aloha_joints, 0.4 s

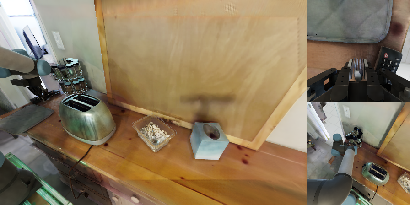R joints -149 -78 113 -124 -90 199, 365 379 39, 0 0 -100, -21 98 0, 19. Camera 53 -570 533, 75 33 -57, 44 -90 5
[-2.595, -1.366, 1.967, -2.167, -1.571, 3.475, 0.22]

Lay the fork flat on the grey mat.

[-2.574, -1.441, 2.000, -2.126, -1.571, 3.495, 0.00]
